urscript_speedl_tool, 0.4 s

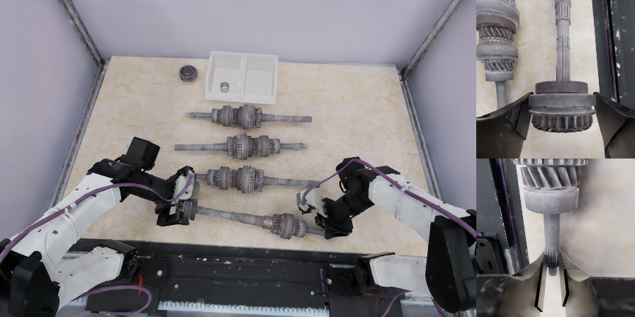R 247 820 195, -47 86 -22, 8 29 96, 17. L -126 744 246, 76 65 -8, -10 0 -99, 83. Camera 840, 0 89 46, 100 0 0

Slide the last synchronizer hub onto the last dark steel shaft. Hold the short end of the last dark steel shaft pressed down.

speedl(in_tool([0.000, 0.000, 0.000, 0.00, 0.00, 0.00]), a=5) # right
rq_move(255) # right
speedl(in_tool([-0.002, 0.007, 0.001, -0.04, 0.00, -0.03]), a=5) # left
rq_move(73) # left
